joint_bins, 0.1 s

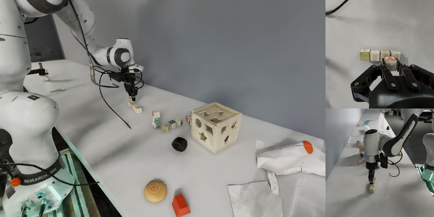R joints 40 12 -9 -124 2 138 28, 488 291 67, 2 1 -100, -4 100 1, 30. Camera 109 -574 460, 51 73 -46, 81 -59 -4

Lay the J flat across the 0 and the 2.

128 129 128 129 128 128 129 0
